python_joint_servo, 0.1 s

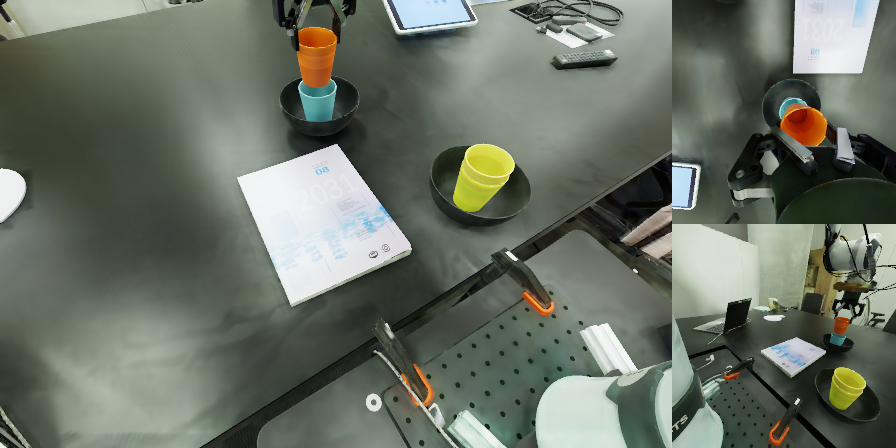R joints -3 33 4 -94 -3 128 3, 688 2 178, 1 2 -100, 4 100 2, 77. Camera 132 261 473, 50 -29 -82, -47 -88 2
arm.servo_j([-0.061, 0.578, 0.070, -1.638, -0.048, 2.228, 0.055])
arm.gripper.move(0.077)

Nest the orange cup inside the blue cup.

arm.servo_j([-0.061, 0.623, 0.068, -1.575, -0.069, 2.190, 0.027])
arm.gripper.move(0.037)
